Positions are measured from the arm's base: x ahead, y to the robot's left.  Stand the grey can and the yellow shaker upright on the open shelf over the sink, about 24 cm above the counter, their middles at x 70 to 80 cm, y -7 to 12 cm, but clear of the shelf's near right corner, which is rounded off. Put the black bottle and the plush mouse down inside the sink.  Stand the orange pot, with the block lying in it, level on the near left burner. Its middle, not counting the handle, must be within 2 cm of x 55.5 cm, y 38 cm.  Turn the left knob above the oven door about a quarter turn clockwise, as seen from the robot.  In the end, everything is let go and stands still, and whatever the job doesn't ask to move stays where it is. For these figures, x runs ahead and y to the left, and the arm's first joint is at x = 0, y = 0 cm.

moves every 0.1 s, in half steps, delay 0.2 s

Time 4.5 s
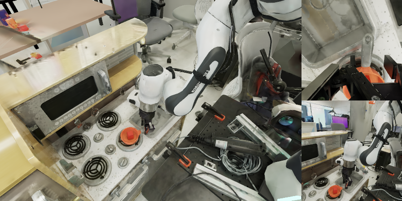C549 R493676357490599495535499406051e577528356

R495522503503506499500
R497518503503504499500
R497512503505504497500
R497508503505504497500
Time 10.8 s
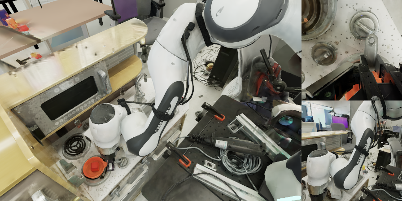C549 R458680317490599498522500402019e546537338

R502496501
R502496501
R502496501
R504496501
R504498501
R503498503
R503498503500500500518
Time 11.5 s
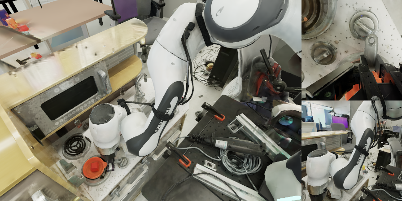C549 R458680317490599498523500403019e546537338

R503496503500500500518
R501496503500500500518
R502496501500500500510
hold
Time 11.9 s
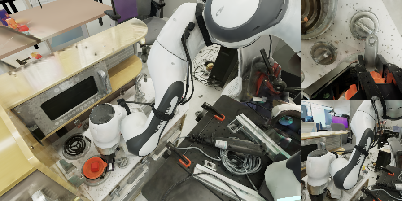C549 R458680317490599498523500403036e546537338

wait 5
R504500499
hold
hold
hold
R506464502500502500500
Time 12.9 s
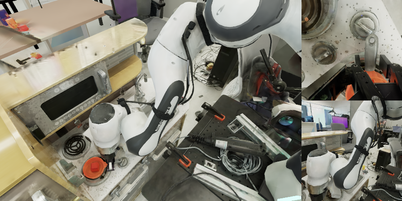C549 R458680317490599498523500403037e547536338

R510426501500504500500
R514422494500518500500
R521430486499532502500
R529456476499546502500
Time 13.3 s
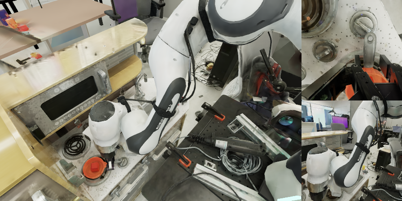C549 R458674317489599498522500402037e548532338

R528478465499554504500
R525490462500558506500
R518496464502560507500
R514494464501560509500
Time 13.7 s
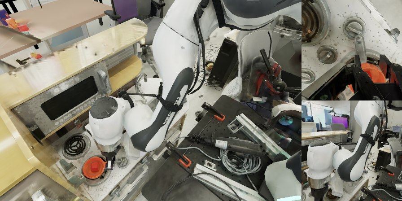C549 R463669314489599500499500400037e549524336

R511490466503560509500
R510488468503560509500
R510488468503560509500
R509488467501560511500
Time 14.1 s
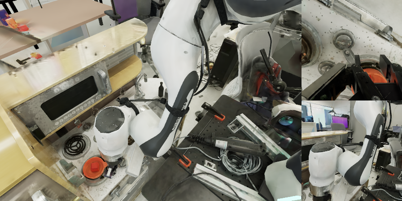C549 R467669309488599505471501404037e547520330

R509490467501560511500
R503498459501560511500
R497506451501560511500
R487520437501558511500
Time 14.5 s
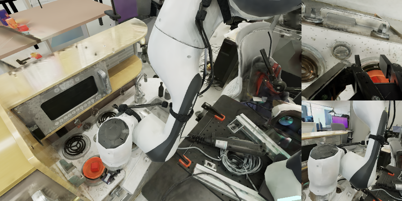C549 R469668305487599511445502417037e544517323

R478532430501558509500
R477528448502542507500
R471534453502538507500
R467540458502536507500
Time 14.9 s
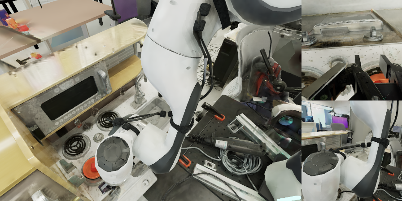C549 R470670295487598515425500434037e540516317

R469544460500534506500
R469544465498528506500
R471546472499520504500
R473546479499514504500
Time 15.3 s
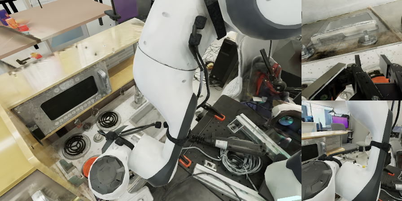C549 R468672290488598518415499447037e537518312

R476546482499512504500
R476544482499510504500
R476542482499510502500
R476542482499508502500
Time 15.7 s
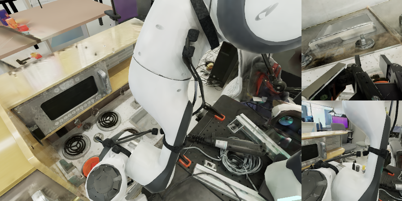C549 R467675289488598518413498450037e535521311

R476540482499508502500
R480536483499506504500
R482530486499506504500
R483526488
